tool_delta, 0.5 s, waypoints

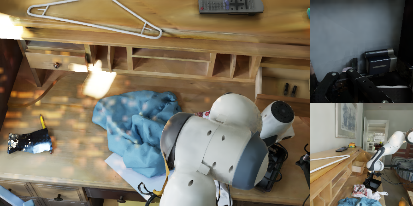R 326 1338 696, -6 99 15, -85 -13 51, 60. Camera 1352, 0 83 56, 100 0 0

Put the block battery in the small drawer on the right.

R502500497500500500444
